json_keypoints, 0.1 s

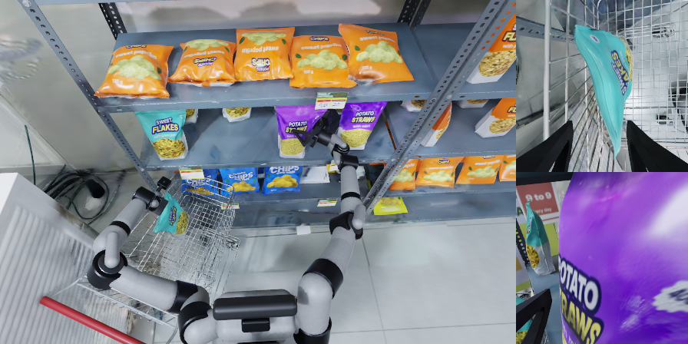R 686 -210 176, 56 83 7, 83 -54 -16, 85. L 479 388 -53, 29 3 -96, -48 -86 -18, 44. Camera -93 -9 1124, 52 -2 -86, -6 -100 -1
{"right": {"points": [619.8, -309.9, 168.0, 643.2, -182.1, 184.3, 729.6, -238.6, 167.7]}, "left": {"points": [443.5, 384.3, 62.0, 463.3, 360.6, -58.2, 494.1, 415.2, -47.1]}}

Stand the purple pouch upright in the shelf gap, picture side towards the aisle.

{"right": {"points": [618.8, -309.4, 163.4, 640.2, -180.2, 180.0, 730.9, -239.7, 161.7]}, "left": {"points": [447.8, 383.6, 27.6, 464.3, 359.3, -93.1, 495.7, 414.7, -82.8]}}
